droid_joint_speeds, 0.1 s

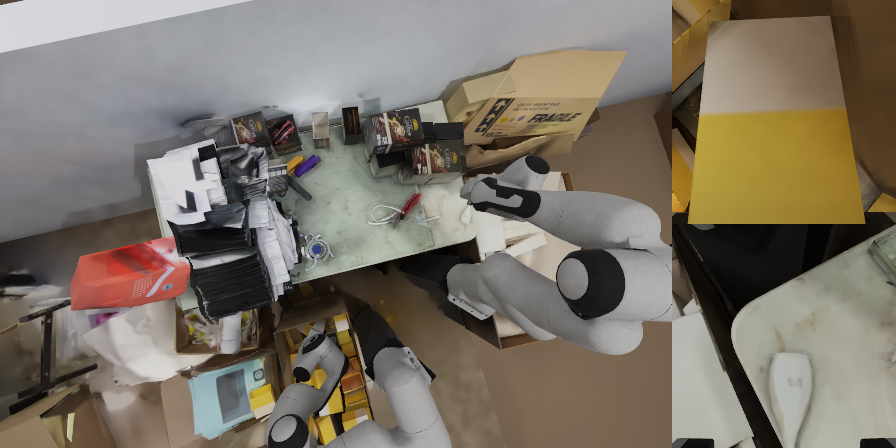R joints -98 -5 46 -166 11 148 -134, 169 -439 100, -12 23 -97, 90 44 0, 64. L joints 66 79 -20 -128 -26 196 109, 256 379 -247, 10 -28 -96, 33 -90 30, 66. Camera 448 41 1137, 6 -7 -100, -74 -68 1

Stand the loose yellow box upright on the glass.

[0.00, 0.00, 0.00, 0.00, 0.00, 0.00, 0.00, 0.18, 0.01, -0.01, -0.01, -0.01, -0.04, 0.00, 0.03, 0.12]
